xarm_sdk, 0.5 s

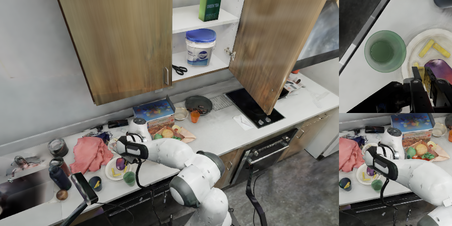R 509 250 175, -1 34 -94, 78 59 21, 11. Camera -202 247 1251, 66 -26 -70, -36 -93 0
arm.set_servo_cartesian([508.8, 249.6, 174.7, 167.7, -15.9, 130.2])
arm.set_gripper_position(109)

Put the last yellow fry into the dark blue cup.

arm.set_servo_cartesian([514.2, 345.5, 168.4, 169.7, -22.5, 124.7])
arm.set_gripper_position(0)
